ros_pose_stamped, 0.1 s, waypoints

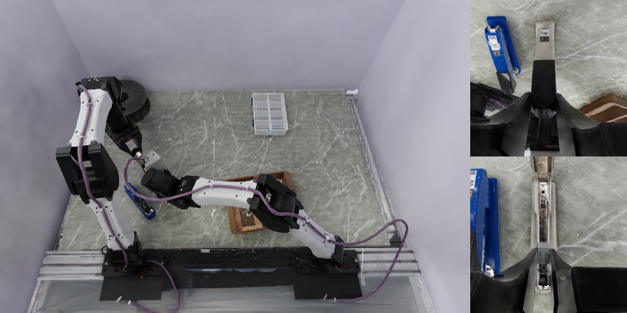R 244 243 67, 60 51 -62, 66 -75 1, 12. L 329 320 163, -6 -5 -100, 66 -75 0, 27. Camera -177 12 962, 51 -2 -86, -2 -100 2
right_pose: {position: {x: 0.2437, y: 0.2432, z: 0.0674}, orientation: {x: -0.841, y: -0.317, z: -0.411, w: 0.150}}
right_gripper: {position: 0.0123}
left_pose: {position: {x: 0.3290, y: 0.3195, z: 0.1634}, orientation: {x: 0.936, y: 0.351, z: -0.035, w: 0.015}}
left_gripper: {position: 0.0271}

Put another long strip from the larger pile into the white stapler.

right_pose: {position: {x: 0.2437, y: 0.2415, z: 0.0648}, orientation: {x: -0.841, y: -0.321, z: -0.410, w: 0.149}}
right_gripper: {position: 0.0000}
left_pose: {position: {x: 0.3330, y: 0.3235, z: 0.1614}, orientation: {x: 0.935, y: 0.354, z: -0.025, w: 0.003}}
left_gripper: {position: 0.0165}
